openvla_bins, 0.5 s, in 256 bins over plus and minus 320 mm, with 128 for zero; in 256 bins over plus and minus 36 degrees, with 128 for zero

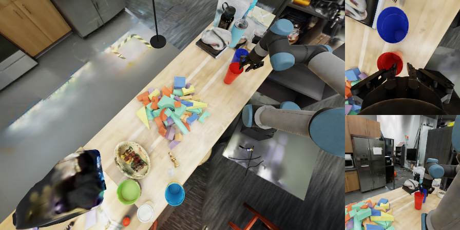R 428 -277 876, -8 28 96, 95 32 -2, 30. Camera 917, 0 -30 -95

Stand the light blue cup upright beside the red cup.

128 127 126 128 128 128 89
